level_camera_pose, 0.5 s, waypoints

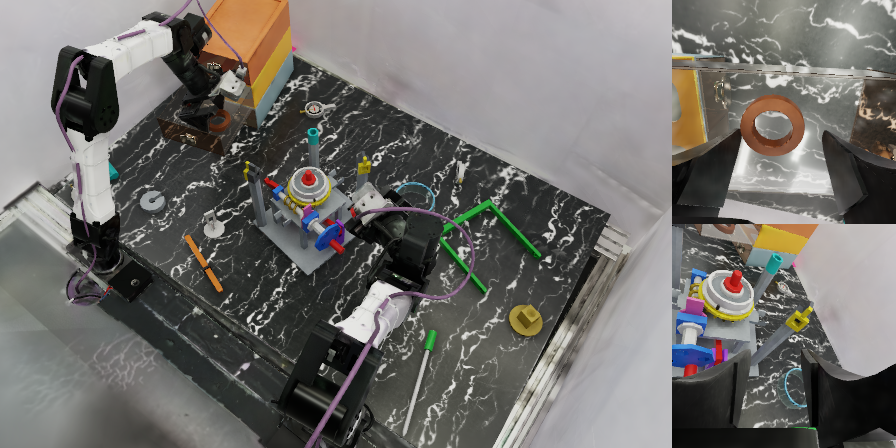R 68 876 596, -50 9 86, 72 -51 47, 50. L -277 999 910, 45 88 -15, -29 -2 -96, 80. Camera 1105, 1 85 53, 100 -1 0
R517719399450509586572449547050 L431750477545588485471498404080

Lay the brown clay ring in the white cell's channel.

R517719399451509587573449547050 L431748478545588485470499405020
